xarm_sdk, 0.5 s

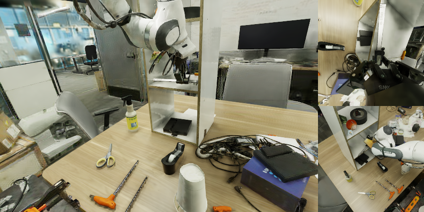R 785 0 363, 44 10 -89, 87 21 46, 30. Camera 118 -332 563, 74 54 -41, 56 -83 -7
arm.set_servo_cartesian([785.2, 0.0, 362.5, 152.9, 0.3, 103.2])
arm.set_gripper_position(318)

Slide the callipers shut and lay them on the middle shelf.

arm.set_servo_cartesian([796.5, -24.4, 362.3, 151.8, 0.0, 103.9])
arm.set_gripper_position(0)
